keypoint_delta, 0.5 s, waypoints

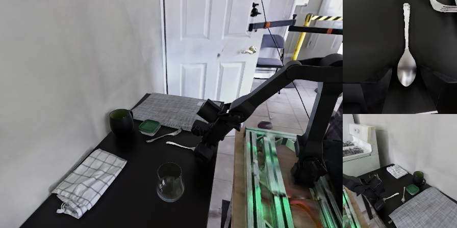R 95 524 558, -45 87 21, 41 0 91, 50. Camera 539, -2 53 85, 100 3 0

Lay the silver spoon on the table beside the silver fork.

R508450497497499495500499504
